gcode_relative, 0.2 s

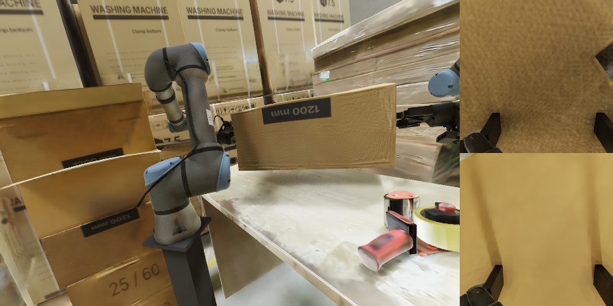R 416 -198 218, 11 99 -1, -90 10 43, 88. L 470 339 215, -17 -98 -7, -64 6 76, 88. Camera -464 44 353, 90 39 -20, 36 -91 -18

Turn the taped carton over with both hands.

T1 G91 G1 X7.5 Y-4.7 Z1.4 A0.0 B0.2 C0.5 S87.0
T2 G91 G1 X2.5 Y-5.0 Z1.4 A-2.5 B0.1 C3.1 S87.6
